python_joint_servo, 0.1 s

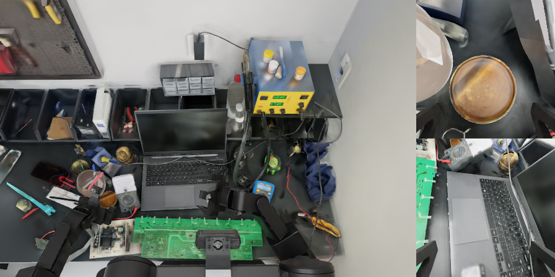R joints -15 13 30 -116 -21 45 58, 328 39 154, 36 76 -54, 91 -17 37, 96. L joints -21 -59 0 97 52 -14 -36, 325 429 27, 54 -21 -81, -36 -93 -1, 94. Camera -22 20 1180, 49 -1 -87, -2 -100 0
right.servo_j([-0.258, 0.229, 0.529, -2.017, -0.363, 0.793, 1.007])
right.gripper.move(0.096)
left.servo_j([-0.371, -1.033, -0.007, 1.689, 0.911, -0.238, -0.627])
left.gripper.move(0.094)

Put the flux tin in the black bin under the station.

right.gripper.move(0.097)
left.servo_j([-0.338, -1.016, -0.027, 1.662, 0.905, -0.244, -0.621])
left.gripper.move(0.096)
